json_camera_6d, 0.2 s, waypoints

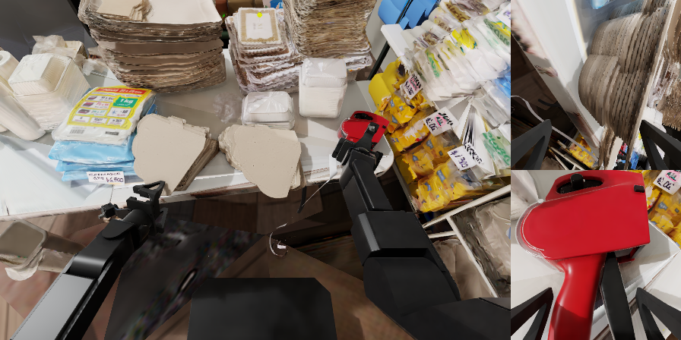R 332 -61 750, 36 -26 90, 88 41 -23, 85. L -257 76 626, 21 -46 86, 10 -86 -49, 90. Base. Camera 648, 0 -50 -87
{"right": {"position": [0.332, -0.061, 0.750], "rotation": [0.307, -0.872, -0.381, 0.881, 0.412, -0.232], "gripper": 0.085}, "left": {"position": [-0.257, 0.076, 0.626], "rotation": [-0.971, -0.193, 0.138, 0.102, -0.864, -0.492], "gripper": 0.090}, "base": [0.000, 0.000, 0.000]}

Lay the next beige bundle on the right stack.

{"right": {"position": [0.331, -0.061, 0.750], "rotation": [0.309, -0.872, -0.380, 0.881, 0.413, -0.231], "gripper": 0.086}, "left": {"position": [-0.261, 0.083, 0.622], "rotation": [-0.968, -0.208, 0.141, 0.117, -0.868, -0.482], "gripper": 0.090}, "base": [0.000, 0.000, 0.001]}
